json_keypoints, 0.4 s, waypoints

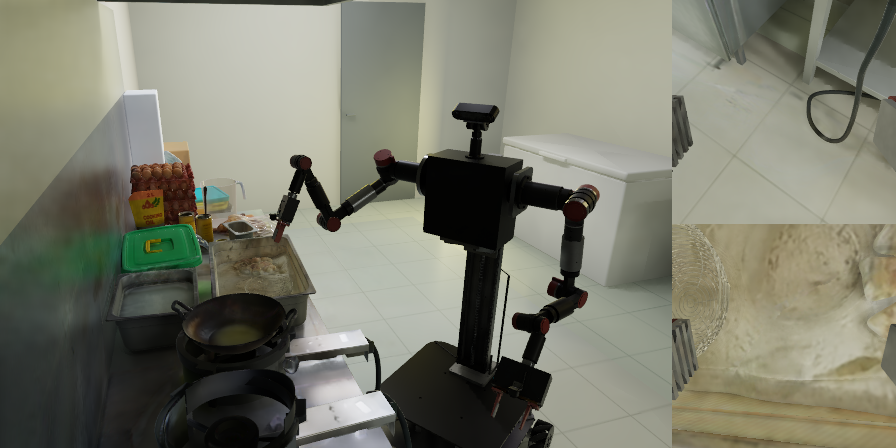R 534 -524 216, 46 -8 -88, -58 -78 -23, 70. L 554 391 -92, 75 1 -66, 2 -100 0, 70. Base. Head 0 34. Camera 1738 743 901, -73 -59 -34, -63 77 0
{"right": {"points": [478.2, -514.5, 321.4, 560.1, -489.4, 226.1, 507.6, -559.4, 205.0]}, "left": {"points": [463.5, 390.2, -12.7, 554.2, 346.4, -91.9, 552.8, 436.4, -92.1]}, "base": [0.0, 0.0, 0.000], "head": [0.000, 0.588]}

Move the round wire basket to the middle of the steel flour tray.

{"right": {"points": [478.2, -514.6, 321.4, 560.1, -489.4, 226.0, 507.6, -559.4, 205.0]}, "left": {"points": [463.5, 390.5, -12.7, 554.2, 346.7, -91.9, 552.8, 436.7, -92.1]}, "base": [17.5, 8.7, 0.041]}
